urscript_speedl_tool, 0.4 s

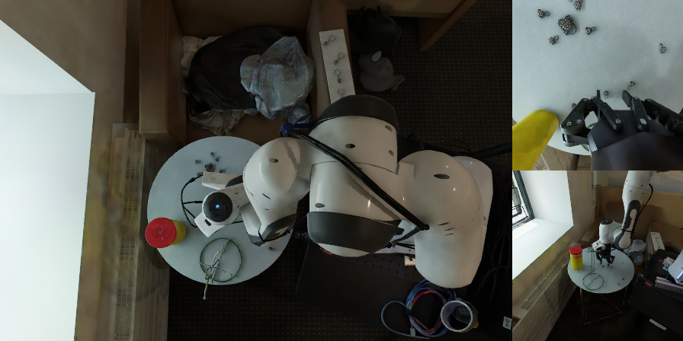R -84 1070 34, 0 100 2, 99 0 -11, 56. Camera 1011, 0 99 15, 100 0 0

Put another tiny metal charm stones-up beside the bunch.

speedl(in_tool([0.001, 0.001, 0.001, 0.00, 0.00, 0.00]), a=5)
rq_move(93)
